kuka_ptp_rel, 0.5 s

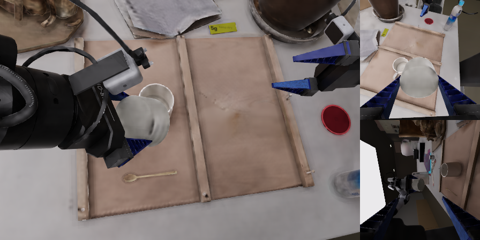R joints -28 -41 6 -71 -125 85 -93, 382 -128 260, 13 98 -13, 0 -13 -99, 102. L joints -12 62 -1 -121 97 73 128, 317 154 249, 14 -72 -68, -95 -28 10, 82. Camera 163 186 700, 30 -21 -93, -14 -97 18

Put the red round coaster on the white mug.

R: PTP_REL {A1 -1.01, A2 -6.67, A3 -0.05, A4 1.47, A5 5.23, A6 2.64, A7 -5.76}
R: GRIP(103.4)
L: PTP_REL {A1 6.38, A2 2.60, A3 -1.93, A4 -8.42, A5 -12.69, A6 -1.13, A7 -6.28}
L: GRIP(64.9)
